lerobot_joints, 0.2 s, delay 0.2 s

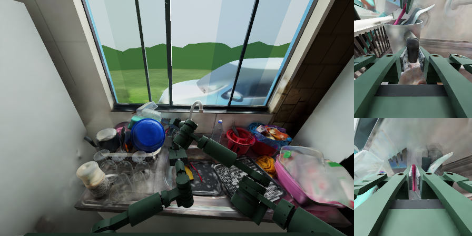R joints 161 -120 39 36 8 -54 -97, 777 47 148, 76 32 -56, -7 -81 -58, 8. L joints -104 -125 152 -55 71 76 -82, 668 16 69, 93 11 -34, 12 -99 0, 23. Torso joints 172. Base. Camera 104 0 631, 85 0 -53, 0 -100 0
{"right_j1.pos": 161.4, "right_j2.pos": -119.7, "right_j3.pos": 38.7, "right_j4.pos": 36.0, "right_j5.pos": 8.5, "right_j6.pos": -54.3, "right_j7.pos": -96.9, "right_grip.pos": 9, "left_j1.pos": -104.3, "left_j2.pos": -125.3, "left_j3.pos": 151.8, "left_j4.pos": -55.4, "left_j5.pos": 71.1, "left_j6.pos": 76.1, "left_j7.pos": -81.7, "left_grip.pos": 27, "t1.pos": 172.1, "forward.pos": 0.0, "left.pos": 0.0, "turn_left.pos": 0.0}

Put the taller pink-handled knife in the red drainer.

{"right_j1.pos": 157.8, "right_j2.pos": -115.6, "right_j3.pos": 36.0, "right_j4.pos": 51.3, "right_j5.pos": 1.7, "right_j6.pos": -58.0, "right_j7.pos": -98.8, "right_grip.pos": 4, "left_j1.pos": -104.3, "left_j2.pos": -125.3, "left_j3.pos": 151.8, "left_j4.pos": -55.4, "left_j5.pos": 71.1, "left_j6.pos": 76.1, "left_j7.pos": -81.7, "left_grip.pos": 22, "t1.pos": 172.1, "forward.pos": 0.0, "left.pos": 0.0, "turn_left.pos": 0.0}
